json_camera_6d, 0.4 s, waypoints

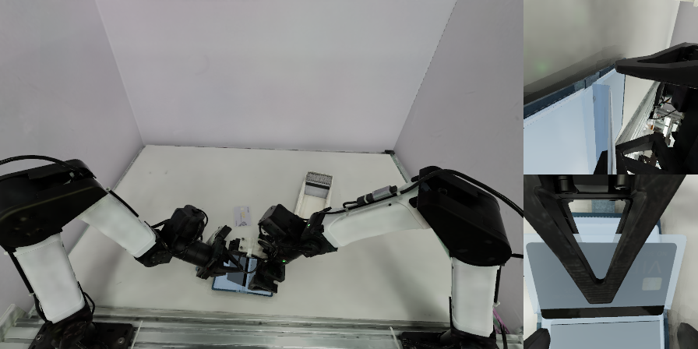R -18 252 681, -58 58 58, 10 -65 75, 93. L -64 247 673, 85 45 28, 52 -65 -56, 3. Camera 664, 2 -76 -65
{"right": {"position": [-0.018, 0.252, 0.681], "rotation": [-0.810, -0.492, -0.321, 0.098, -0.652, 0.751], "gripper": 0.093}, "left": {"position": [-0.064, 0.247, 0.673], "rotation": [0.071, -0.618, 0.783, 0.524, -0.645, -0.556], "gripper": 0.003}}

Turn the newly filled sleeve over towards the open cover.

{"right": {"position": [-0.017, 0.256, 0.682], "rotation": [-0.810, -0.492, -0.318, 0.093, -0.643, 0.760], "gripper": 0.094}, "left": {"position": [-0.060, 0.242, 0.672], "rotation": [0.073, -0.639, 0.766, 0.508, -0.637, -0.580], "gripper": 0.000}}
